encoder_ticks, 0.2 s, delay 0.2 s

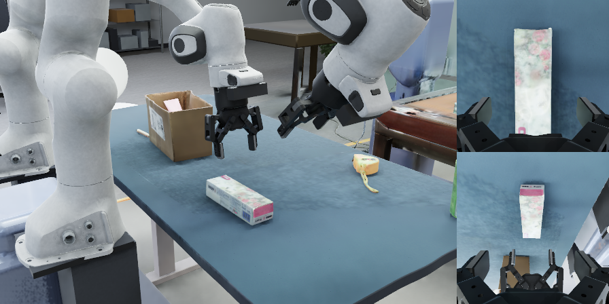R joints 0 10 -53 -117 29 87 -20, 344 -514 253, -2 65 -76, -100 -2 0, 85. L joints -31 26 -28 -112 11 143 -20, 339 -307 141, 0 -17 -99, -100 -2 0, 85. Camera -253 -1166 539, 52 78 -36, 83 -55 -1
2043,2163,1449,712,2375,3039,1825,85,1695,2345,1731,772,2171,3678,1820,85

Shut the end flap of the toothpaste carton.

done
